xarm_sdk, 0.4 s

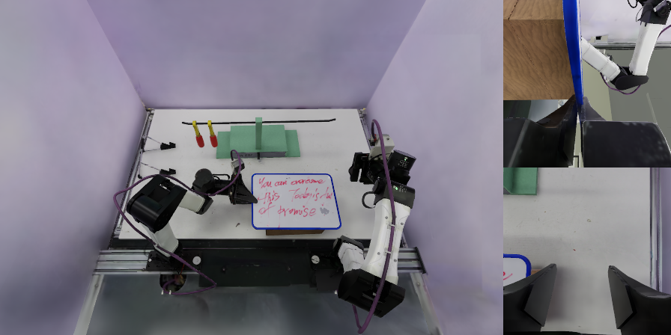R 259 -368 228, 81 2 -58, 2 -100 0, 60. L 172 3 174, -13 -99 3, 0 3 100, 6. Camera -165 7 950, 52 1 -86, 0 -100 -1
right.set_servo_cartesian([259.1, -368.1, 228.1, -179.6, -54.4, 0.7])
right.set_gripper_position(579)
left.set_servo_cartesian([171.9, 3.1, 174.2, 88.3, -0.1, -7.6])
left.set_gripper_position(54)

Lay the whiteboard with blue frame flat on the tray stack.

right.set_servo_cartesian([259.3, -368.1, 228.2, -179.6, -54.5, 0.7])
right.set_gripper_position(578)
left.set_servo_cartesian([173.8, 1.1, 166.3, 87.9, -0.3, -6.6])
left.set_gripper_position(0)
